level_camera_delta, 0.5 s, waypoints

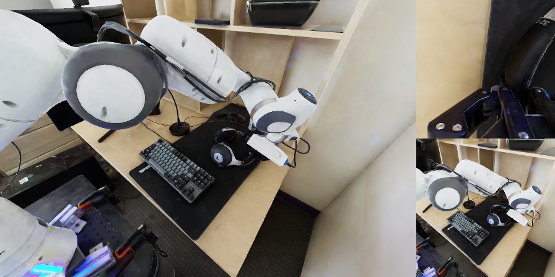R 196 522 482, -24 95 19, -77 -31 55, 18. Camera 548, 0 65 76, 100 1 0

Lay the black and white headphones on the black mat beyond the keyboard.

R501513502499499500483
